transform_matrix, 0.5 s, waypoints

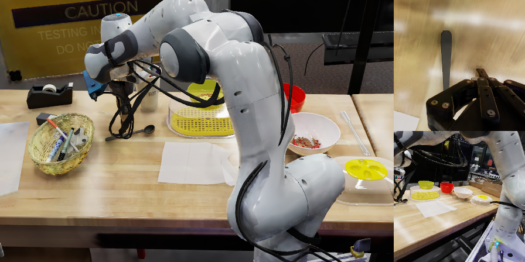R 652 229 15, 0 0 -100, 100 2 0, 0. Camera -654 353 917, 78 -21 -59, -26 -97 0
matrix: -0.021 1.000 0.004 0.652 1.000 0.021 0.000 0.229 0.000 0.004 -1.000 0.015; gripper: 0.000

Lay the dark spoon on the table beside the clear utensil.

matrix: -0.015 1.000 -0.001 0.626 1.000 0.015 0.003 0.226 0.003 -0.001 -1.000 0.063; gripper: 0.036
